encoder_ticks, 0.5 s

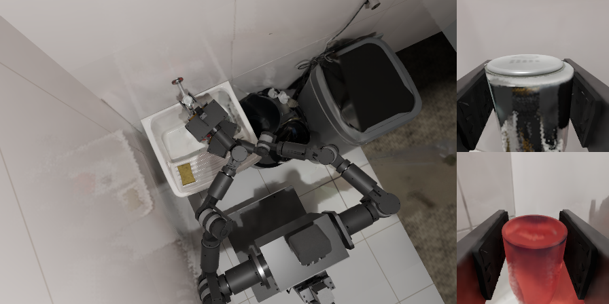R joints -8 109 142 32 -53 -23 -8, 631 159 122, 72 69 -3, 69 -72 0, 32. L joints -39 115 -156 36 -48 -75 95, 715 153 286, 94 32 10, 32 -95 2, 41. Camera 267 182 1394, 17 -8 -98, -43 -90 0
1960,3293,3667,2408,1444,1789,1952,32,1608,3353,274,2458,1499,1200,3133,41

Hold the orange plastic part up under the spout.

1960,3293,3667,2408,1444,1789,1952,15,1608,3352,274,2459,1499,1200,3134,60
